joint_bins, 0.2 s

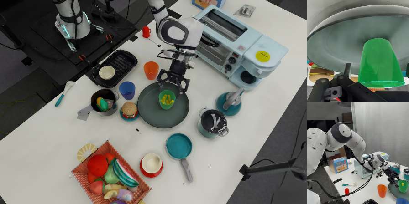R joints 40 50 -34 -97 -31 136 116, 685 -8 64, 18 -69 -70, 97 25 0, 87. Camera 926 -401 880, -29 35 -89, 76 66 1

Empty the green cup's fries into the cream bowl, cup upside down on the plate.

126 129 128 129 128 130 128 255
